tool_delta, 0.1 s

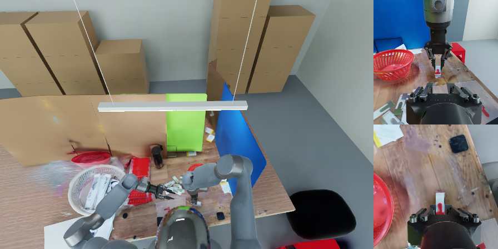R 61 1268 471, 13 99 -3, -15 -1 -99, 21. L -87 1205 487, 87 47 -11, -12 0 -99, 33. Camera 1296, 0 73 68, 100 0 0

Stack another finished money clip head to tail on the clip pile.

R500501502499500500497 L500500500500500500501
